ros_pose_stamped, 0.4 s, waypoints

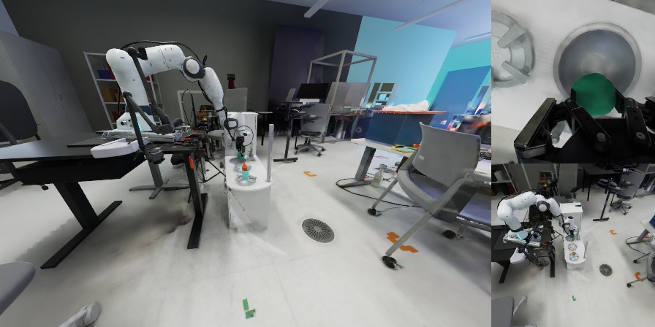R 614 177 55, 3 0 -100, -32 95 -1, 56. Camera 539 -938 453, 10 91 -39, 99 -10 0
pose: {position: {x: 0.6141, y: 0.1771, z: 0.0551}, orientation: {x: -0.163, y: 0.987, z: -0.004, w: 0.012}}
gripper: {position: 0.0563}

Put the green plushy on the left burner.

pose: {position: {x: 0.6088, y: 0.0333, z: 0.0912}, orientation: {x: -0.169, y: 0.986, z: -0.002, w: -0.002}}
gripper: {position: 0.0159}
